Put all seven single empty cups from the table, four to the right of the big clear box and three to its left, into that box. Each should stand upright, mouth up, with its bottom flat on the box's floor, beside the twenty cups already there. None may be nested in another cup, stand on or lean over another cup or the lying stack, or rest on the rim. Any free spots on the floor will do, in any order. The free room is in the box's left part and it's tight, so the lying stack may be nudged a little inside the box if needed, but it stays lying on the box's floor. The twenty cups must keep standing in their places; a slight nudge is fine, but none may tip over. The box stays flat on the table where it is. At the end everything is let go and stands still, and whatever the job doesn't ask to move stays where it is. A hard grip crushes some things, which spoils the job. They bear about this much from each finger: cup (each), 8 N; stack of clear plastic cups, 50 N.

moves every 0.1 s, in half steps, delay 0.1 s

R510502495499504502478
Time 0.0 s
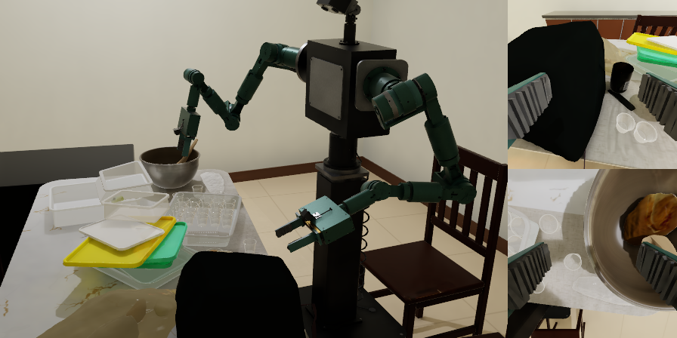C519 R427674789477597489466503594080e477652829 L517668583411534470467499595080e651650628

R517500489498508506478 L499496497
R522502487498508506486 L499496497
R522502487498508506500
R520502486500508506500
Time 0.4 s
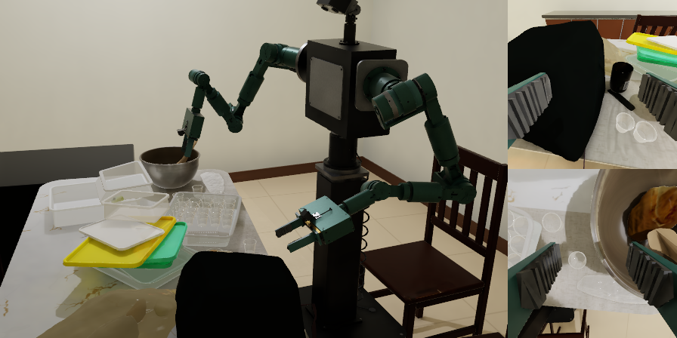C519 R431675787474596489471503596060e478653830 L517668583411535470467499595080e651650628

R520502486500508506500e452448604
R519502488498506506500
R517502500502502505500
R511498500502506507500e417362579
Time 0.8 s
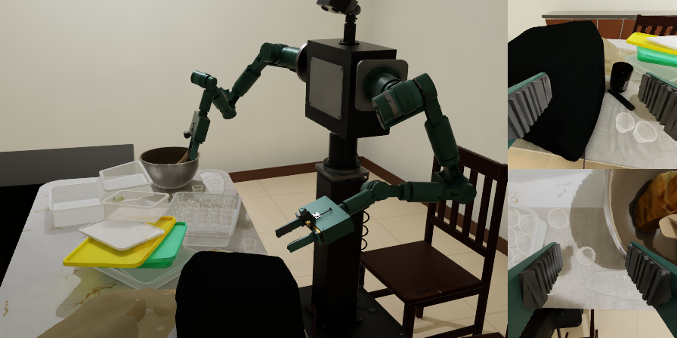C519 R436677784471595491478503598059e470641847 L517668583411535470467499595080e651650628

R513498492499508508500
R517500487499506508500
R509498493500504506500
R505504491500504506500
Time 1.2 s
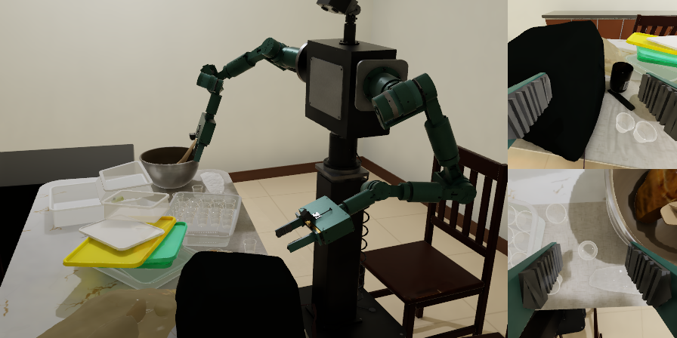C519 R441678783466594493483501599058e457620856 L517668583411535470467499595080e651650628

R507514487497508508500
R506510489498506506500
R501512492499506504500
R498520493498508506500
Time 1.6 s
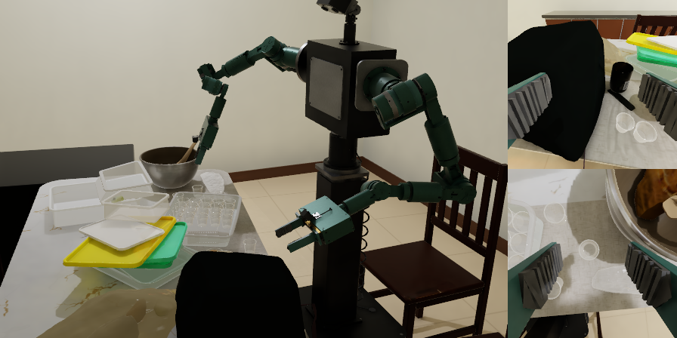C519 R442681782462593495488501599058e456619853 L517668583411535470467499595080e651650628

R500522494500508506500
R500522494500510506500
R498516493498506506500e496502488
R496516494498506506500e493496489
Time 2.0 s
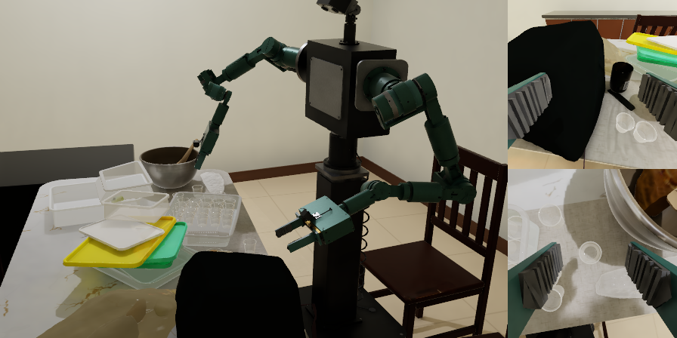C519 R443686782459591498495500600058e457624850 L517668583411535470467499595080e651650628

R495520496500508506500
R493520495500508506500
R495518496501506504500
R495514496499506504500
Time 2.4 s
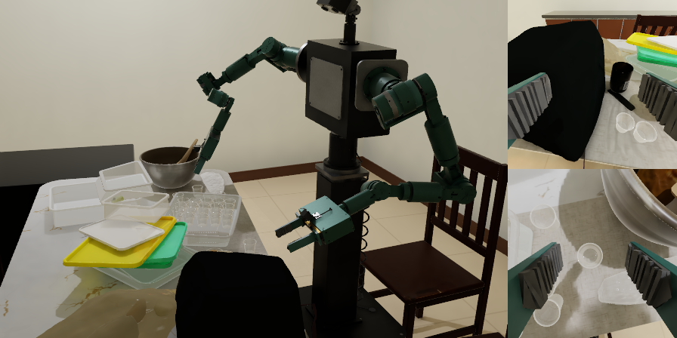C519 R442691782455589501501500600058e458625848 L517668583411535470467499595080e651650628

R495512496498506506500e495498490
R495512496501506504500e492496487
R496510494501504504500
R494508494
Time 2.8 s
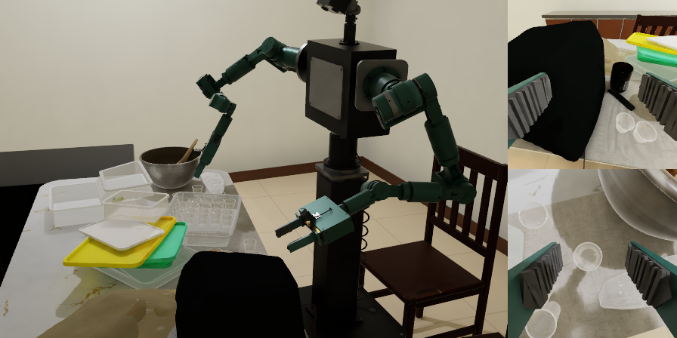C519 R441694782453588503505499600058e458627846 L517668583411535470467499595080e651650628

R493506495499504504500
R495506496
R498506495e491490495
R496504494e489486494
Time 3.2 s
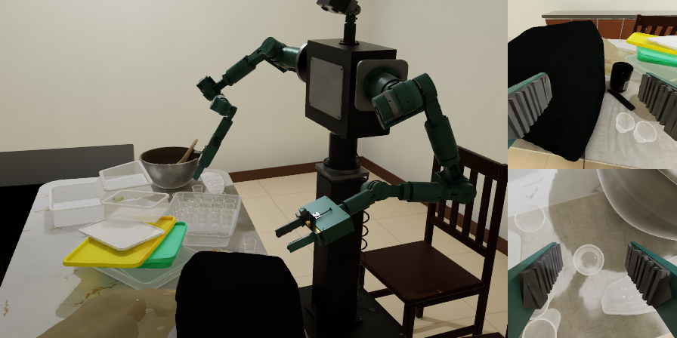C519 R441697782451587505508499600058e458628845 L517668583411535470467499595080e651650628

R496502494
R495502496
R495502496
R496502494497502501500
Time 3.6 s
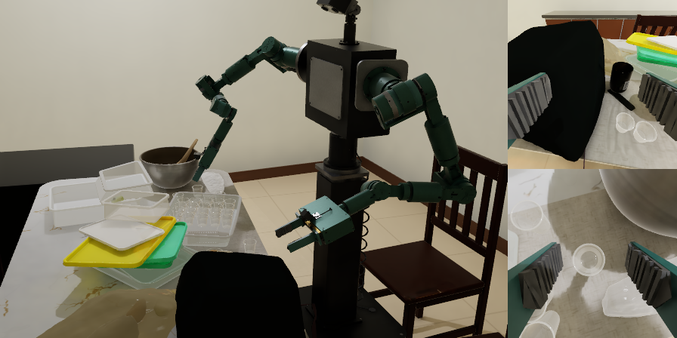C519 R441698782451587505508499600058e457627844 L517668583411535470467499595080e651650628

R498502495
R498502495e490488492
R495500496e488484492
R495500496
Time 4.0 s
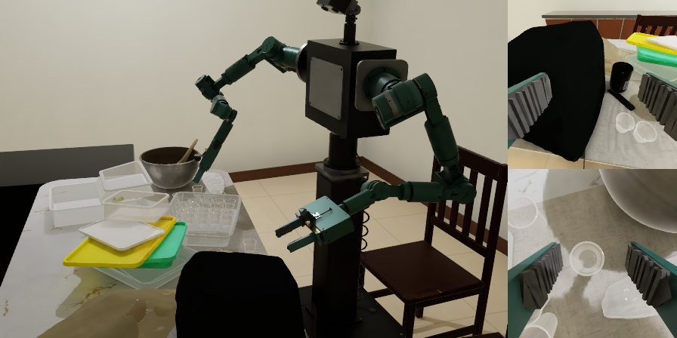C519 R441700782451587505509499600058e457627844 L517668583411535470467499595080e651650628

R496500494
R496500494
R496500494
R496500494
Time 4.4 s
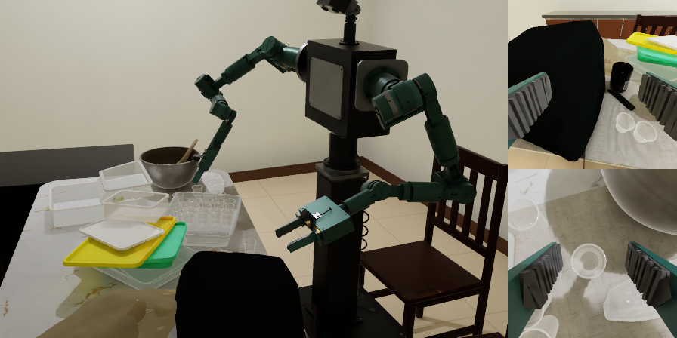C519 R440700782451587505509500600058e457626844 L517668583411535470467499595080e651650628

R498500495499502502500e491490490
R498502495e489490488
R496500494
R496496494
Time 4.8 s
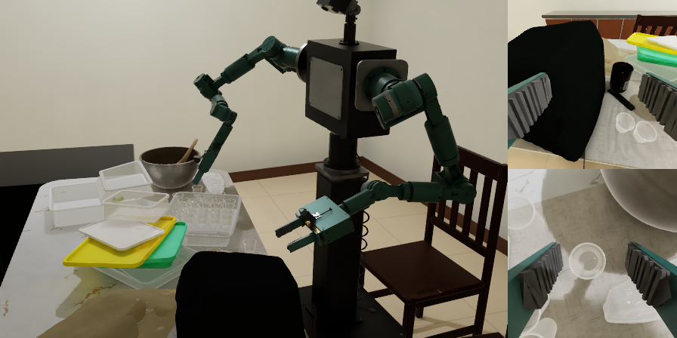C519 R440701782451587506510499599058e456625843 L517668583411535470467499595080e651650628

R498496495
R498496495
R496496494
R496496494
R499498497
hold
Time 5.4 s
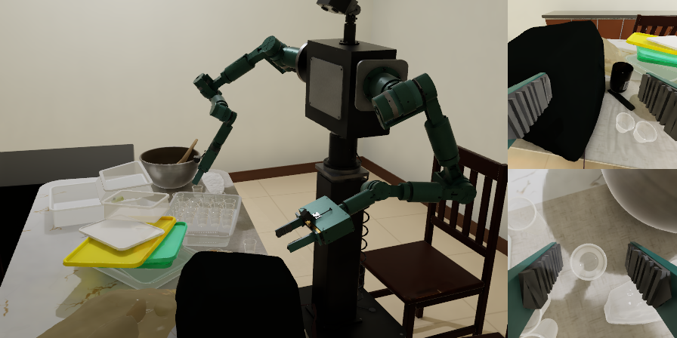C519 R440701782451587506510499600058e456625843 L517668583411535470467499595080e651650628

hold
R499504496
R501508492
R502514494
R501516496500498500500
R501522498
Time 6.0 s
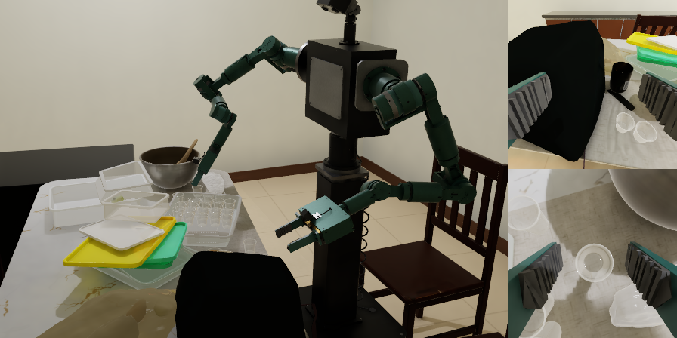C519 R440703780450587505510500600058e456626842 L517668583411535470467499595080e651650628

R500526500
R499520502
R500514500
R500512500
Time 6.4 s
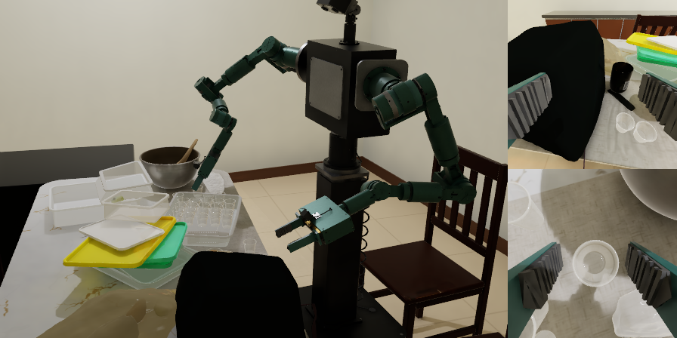C519 R440707780450587505509500600058e457628842 L517668583411535470467499595080e651650628

R502510501
R502508501
R500506500500500500487e494494494
R499504502500500500487e493492495
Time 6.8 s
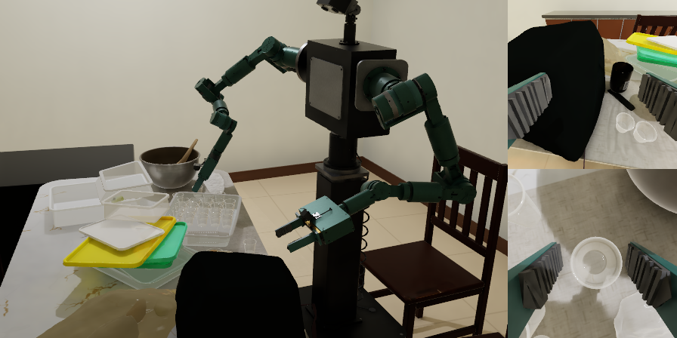C519 R440710781450587505509500600055e458628841 L517668583411535470467499595080e651650628

R500502500500500500488
R500500500500500500492
hold
hold
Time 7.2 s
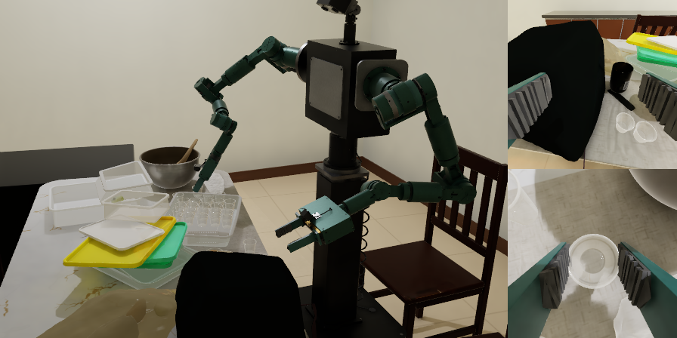C519 R440710781451587505509500600041e457628841 L517668583411535470467499595080e651650628

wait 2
R499484496
R498468493
R494460470500490500500
R491458448500482500500
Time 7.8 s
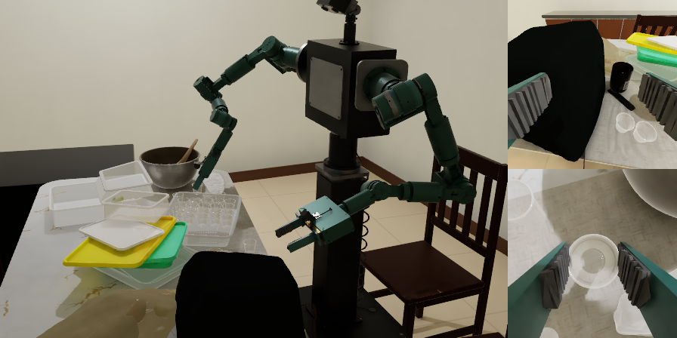C519 R440706779450587504507499600041e456626840 L517668583411535470467499595080e651650628

R491460442499474502500
R492462444499466502500
R493462447500466500500
R494462445500466500500
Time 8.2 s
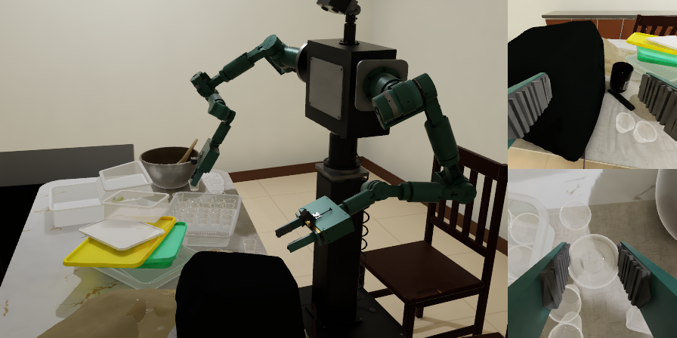C519 R438697767450587493486499599041e452621836 L517668583411535470467499595080e651650628

R492464446498466499500
R491464448498466499500
R491462448500466500500
R493462447500466500500
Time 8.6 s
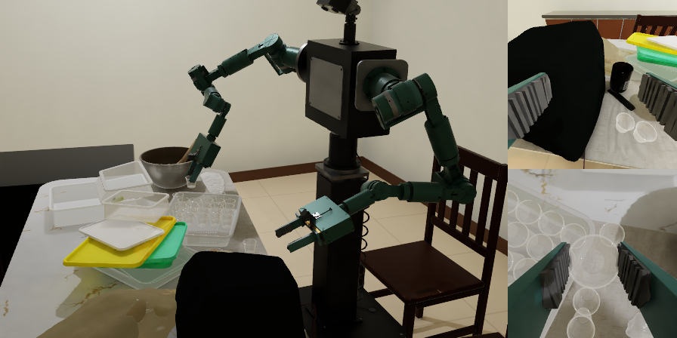C519 R437689755454587480460500592041e449615835 L517668583411535470467499595080e651650628

R493468453500470500500
R493472459500474500500
R497484480500486500500
R499496496
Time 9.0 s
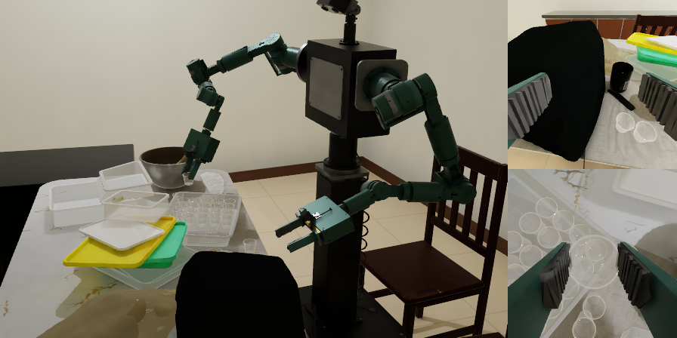C519 R436683746460587471441500581041e446610834 L517668583411535470467499595080e651650628

hold
hold
R498502489498494499500 L494506504501496496482
R498504476498488499500 L490514509503492492482
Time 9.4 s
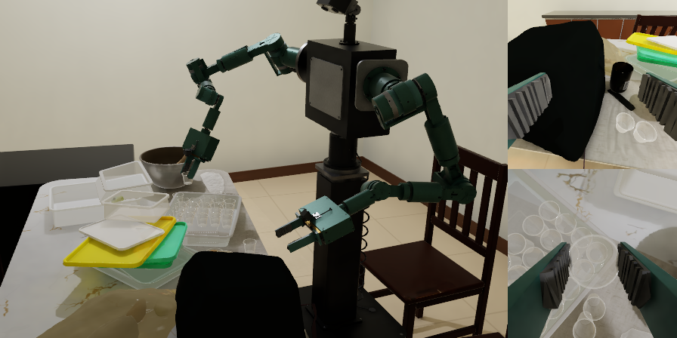C519 R435683745460587470440500580041e446609834 L517668583412535469467499594076e650651629

R497506473500486500500 L487516512503492492490
R497506473500484500500 L488516511503490492500e473516510
R499506478500488500500 L491512507502492494500e481512493
R499504478500490500500 L491512507503492492500
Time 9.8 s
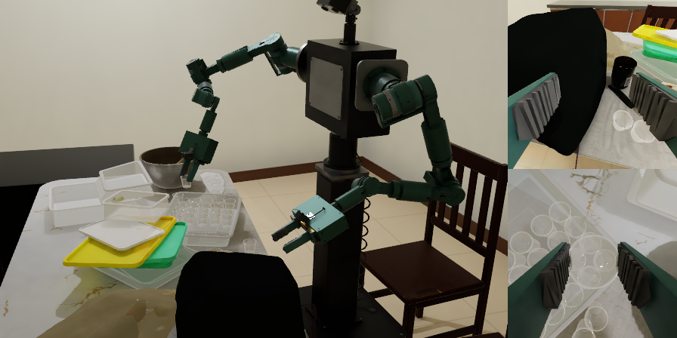C519 R435684740464587466432500573041e446609833 L515671585416540464461499592063e644654634

R497506473500486500500 L488516509507488487500
R497506473500484500500 L488516511507486487500
R497504478500488500500 L488512509505488491500e462520488
R498504476498488499500 L488512509506488489500e461522473
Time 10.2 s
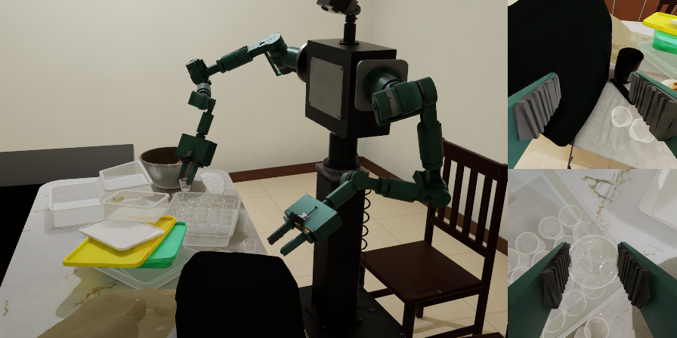C519 R434685735467587463425500566041e446609831 L512675587423549459453499588063e635658637

R499506474498484499500 L488514509507486487500
R497506473500484500500 L486514510508486490500
R497504478500488500500 L488512509505488491500e453518483
R498504476500488500500 L488512509505488491500e453518471
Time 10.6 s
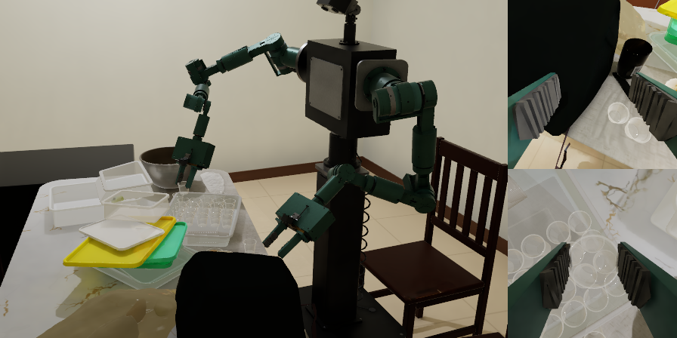C519 R433687729472587459418500557041e446609828 L510678589432557454444499583063e625662637

R497506473500486500500 L489514507508486490500
R497504471500486500500 L488514511510486489500
R497504478500488500500 L488512511508488490500e445512481
R498504476500486500500e504512489 L488512509507488492500e449512465
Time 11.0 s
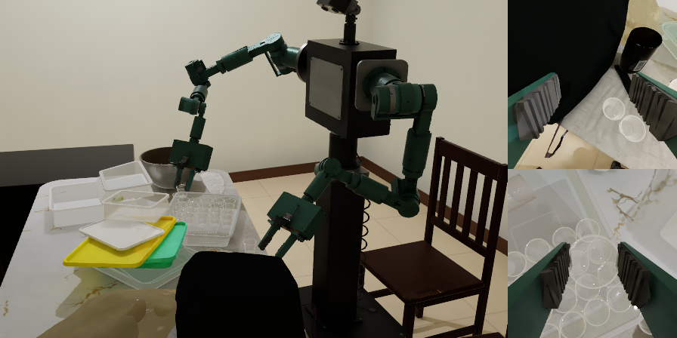C519 R433688724476587456413500548041e446610825 L508681591442565452436500577063e613665636

R499506474500484500500e505514485 L489514507508486490500
R497506471498486499500 L488514509510486491500
R500506477500488500500 L488510511509488493500e451504483
R500504477500488500500 L488512509509488493500e451504470
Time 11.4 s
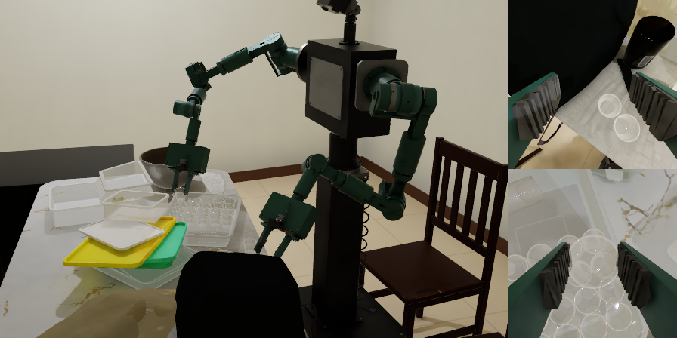C519 R432689718481587454408500538041e446611822 L506685593451572451429500570063e602666634

R497504473500486500500 L489516507509488493500
R497504471501486498500 L488516509510486491500
R498504476499488497500 L490514509509488493500e452498485
R498504476498488499500 L490514509509488493500e457498472
